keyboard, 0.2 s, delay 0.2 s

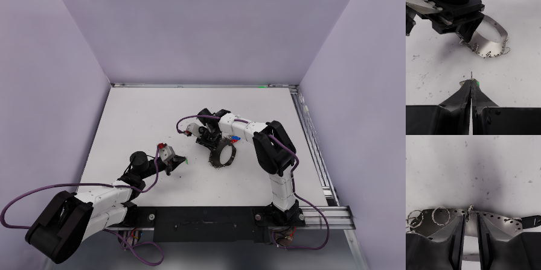R 45 823 429, -24 97 7, 26 0 97, 13. L -84 740 329, 86 16 48, 49 -1 -87, 3. Camera 854, 0 86 52, 100 0 0

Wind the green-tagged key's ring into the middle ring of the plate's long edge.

R> a1 r1 w1 x1 L> x3
